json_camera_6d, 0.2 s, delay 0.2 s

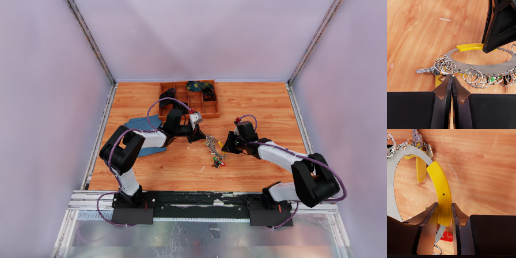R 161 100 982, -44 0 90, 89 18 43, 18. L 51 35 970, 93 1 36, 25 70 -67, 2. Camera 944, -1 -51 -86
{"right": {"position": [0.161, 0.100, 0.982], "rotation": [0.161, -0.984, 0.075, 0.886, 0.178, 0.429], "gripper": 0.018}, "left": {"position": [0.051, 0.035, 0.970], "rotation": [0.261, -0.714, -0.650, 0.248, 0.700, -0.669], "gripper": 0.002}}

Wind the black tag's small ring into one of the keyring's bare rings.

{"right": {"position": [0.159, 0.102, 0.981], "rotation": [0.162, -0.984, 0.081, 0.883, 0.181, 0.432], "gripper": 0.000}, "left": {"position": [0.051, 0.034, 0.971], "rotation": [0.256, -0.714, -0.652, 0.247, 0.700, -0.670], "gripper": 0.000}}
